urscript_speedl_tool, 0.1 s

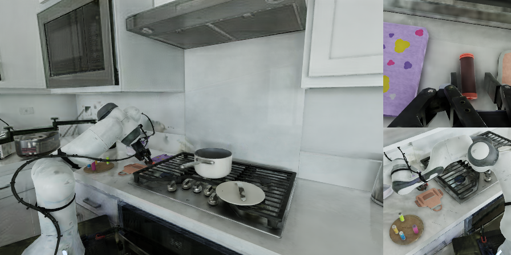R -295 447 1262, 61 74 -28, -40 -1 -91, 38. Camera 465, 0 17 99, 100 1 0

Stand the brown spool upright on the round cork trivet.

speedl(in_tool([0.000, 0.000, 0.000, 0.00, 0.00, 0.00]), a=5)
rq_move(144)
